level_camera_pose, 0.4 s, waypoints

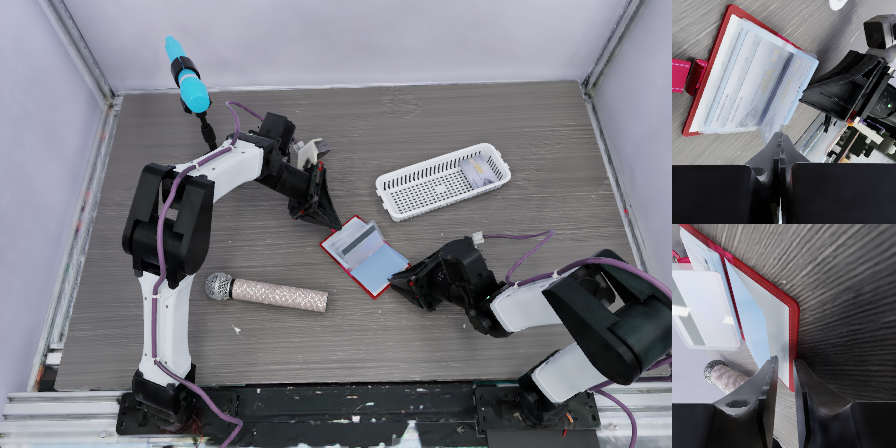R 96 945 405, -50 65 57, 43 76 -49, 11. L -20 887 503, 78 62 -11, 62 -78 -4, 0. Camera 960, -2 87 49, 100 2 0
R524736351450565557543576451011 L495722376578562489562422496000

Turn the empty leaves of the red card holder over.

R524737351451567557543575450012 L498722373578561489561421495000
